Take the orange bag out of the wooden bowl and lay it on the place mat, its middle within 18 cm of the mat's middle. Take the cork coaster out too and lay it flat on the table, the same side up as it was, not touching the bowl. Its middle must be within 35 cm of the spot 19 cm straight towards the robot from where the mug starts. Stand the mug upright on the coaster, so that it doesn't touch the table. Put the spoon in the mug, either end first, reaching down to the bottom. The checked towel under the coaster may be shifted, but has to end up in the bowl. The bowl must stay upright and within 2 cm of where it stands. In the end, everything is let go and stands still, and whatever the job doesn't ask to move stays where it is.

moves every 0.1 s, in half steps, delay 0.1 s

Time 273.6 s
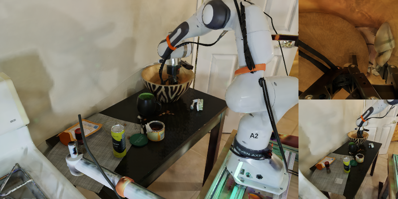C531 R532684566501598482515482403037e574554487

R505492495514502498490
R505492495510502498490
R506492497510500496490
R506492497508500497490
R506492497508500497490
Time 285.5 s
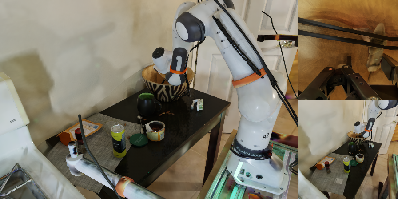C531 R539682582534581548502550414053e547553470

R488450486
R487436480
R491440481
R497450482
R506464485
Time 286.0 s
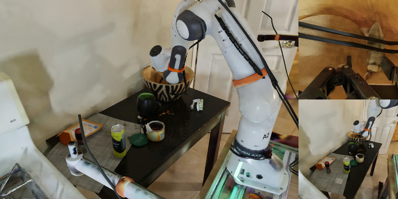C531 R535678581534580549503551414053e547551468

R508472487
R509478490
R505484495
R504490497
R502496502
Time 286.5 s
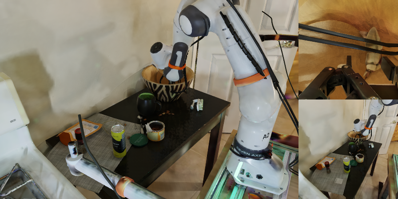C531 R536674579534581548501551414053e549547466

hold
R501502504
R499502504
R499502504
R499502504
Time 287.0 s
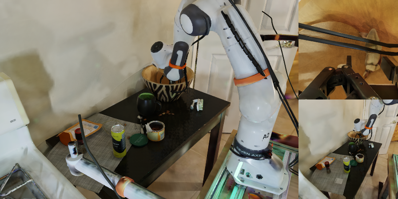C531 R537673579534581548502550414053e550547466

R499502504
R499502504
R499502504
R499502504
R499502504
R499502504
R499502504
R499502504
R499502504
R497502505
R497502505
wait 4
